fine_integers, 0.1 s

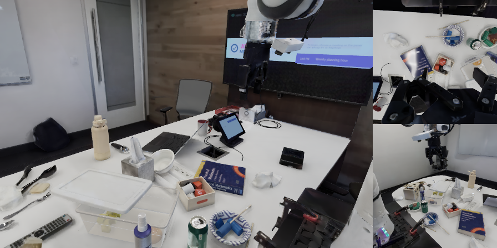R 375 -87 504, 4 -8 -100, 1 100 -8, 88. Camera 89 543 646, 62 -71 -34, -75 -67 3
37454,-8654,50401,141,30950,-1270,8800

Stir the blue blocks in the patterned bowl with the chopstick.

37445,-9404,46273,2495,31515,-264,8210
